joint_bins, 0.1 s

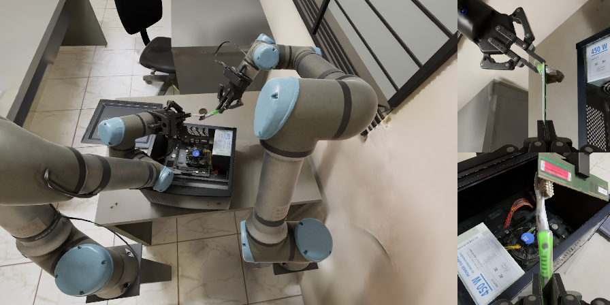R joints 83 -64 87 -83 -59 -145, 553 -101 264, -35 59 -73, 79 60 10, 14. L joints 54 -74 137 -213 -103 -292, 504 36 299, 54 -69 -48, -65 2 -76, 3. Camera -59 -13 980, 48 -12 -87, -13 -99 6

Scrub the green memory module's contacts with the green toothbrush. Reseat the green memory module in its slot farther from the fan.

127 128 128 129 128 127 0 128 128 128 128 128 128 1
